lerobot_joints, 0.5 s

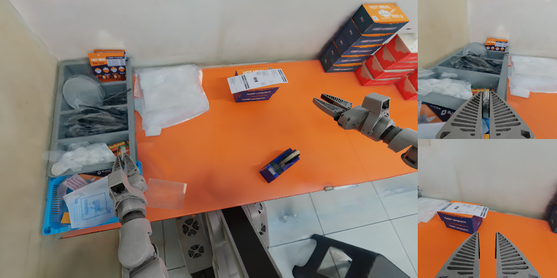R joints -107 -39 32 -123 43 -34 14, 384 -406 183, 87 18 -46, 20 -98 0, 35. L joints 102 -4 -15 -133 -3 38 -5, 358 364 107, 88 15 -45, 17 -99 0, 13. Base. Camera 103 181 774, 35 -18 -92, -27 -96 9
{"right_j1.pos": -106.9, "right_j2.pos": -39.4, "right_j3.pos": 32.1, "right_j4.pos": -122.5, "right_j5.pos": 42.5, "right_j6.pos": -34.1, "right_j7.pos": 14.2, "right_grip.pos": 29, "left_j1.pos": 102.0, "left_j2.pos": -3.6, "left_j3.pos": -15.4, "left_j4.pos": -133.4, "left_j5.pos": -2.8, "left_j6.pos": 38.4, "left_j7.pos": -5.1, "left_grip.pos": 11, "forward.pos": 0.0, "left.pos": 0.0, "turn_left.pos": 0.0}

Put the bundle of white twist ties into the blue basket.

{"right_j1.pos": -108.3, "right_j2.pos": -39.3, "right_j3.pos": 30.9, "right_j4.pos": -125.8, "right_j5.pos": 42.0, "right_j6.pos": -34.1, "right_j7.pos": 13.9, "right_grip.pos": 80, "left_j1.pos": 103.2, "left_j2.pos": -5.0, "left_j3.pos": -14.6, "left_j4.pos": -137.1, "left_j5.pos": -2.5, "left_j6.pos": 39.4, "left_j7.pos": -3.6, "left_grip.pos": 0, "forward.pos": 0.0, "left.pos": 0.0, "turn_left.pos": 0.0}
